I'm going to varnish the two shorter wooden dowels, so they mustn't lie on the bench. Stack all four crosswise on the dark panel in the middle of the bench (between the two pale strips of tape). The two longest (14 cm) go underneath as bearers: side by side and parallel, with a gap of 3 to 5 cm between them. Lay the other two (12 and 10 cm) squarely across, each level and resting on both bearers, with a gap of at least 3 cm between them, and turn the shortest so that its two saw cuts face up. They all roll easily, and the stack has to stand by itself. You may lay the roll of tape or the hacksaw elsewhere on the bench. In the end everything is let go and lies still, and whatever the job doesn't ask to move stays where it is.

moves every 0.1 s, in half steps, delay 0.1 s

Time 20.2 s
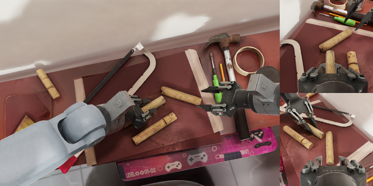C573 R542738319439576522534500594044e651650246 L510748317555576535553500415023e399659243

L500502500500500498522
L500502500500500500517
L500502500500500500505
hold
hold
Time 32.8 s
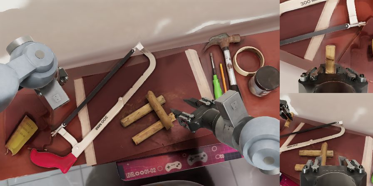C573 R525720310455578544579512560043e646654257 L441743329494599515416503445022e395624257

R532464500502490496500 L560484475504502497490e497514492
R522476501502494496500 L560486473502502496490e499518494
R508488499e507468509 L562488473503502494490
R504494502e502478512 L561488475505502495490
L562488473505502495490
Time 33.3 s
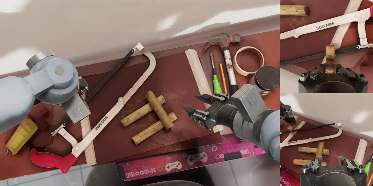C573 R531714310454579542575509566043e652641256 L456740322498598518416508446022e394627257

L564488474505502495490
L563488476504502497490
L564488474502504496490
L564490474503504494490e509522509
Re501486512 L561490475505502495490e511526507
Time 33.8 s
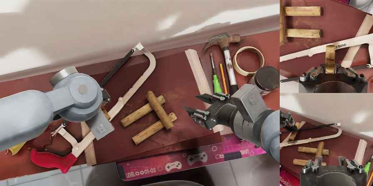C573 R531714310454579542575509566043e652640257 L472738315502598521416513447022e397629260

Re501484512 L564492472505502495490
L564492474505502495490
L560494475
L553496478502502496490
L540496487
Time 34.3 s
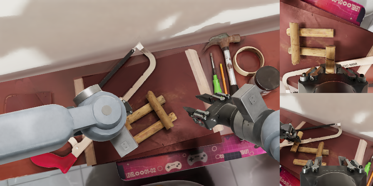C573 R531714310454578542575509566043e652639258 L487737307506597523416518448022e400634263

L529498492502500496490
L527498493e508522503
Re501488510 L525500493e508524501
Re499486512 L521500495502500498490
L516498498
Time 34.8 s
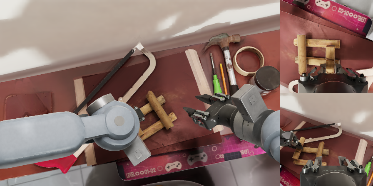C573 R531714310454579542575509566043e652638259 L494738303508597524416520449022e403639265

L512498499
L510498499502502498490
L508500499
L510502499
L510502501e504518497
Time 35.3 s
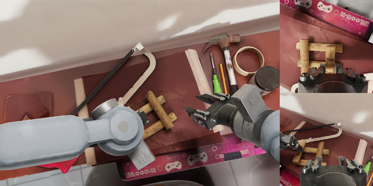C573 R531714310454579542575509566043e652637259 L497738302510596525416521450022e404640266

L506498503e503516494
Re499492508 L501498504
Re499492508 L499496508
L499496506
L499496506
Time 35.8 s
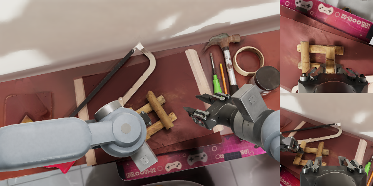C573 R531714310454579542575509566043e652636260 L498738301510596525416521450022e405643266

L499498506
L500498504
hold
hold
hold
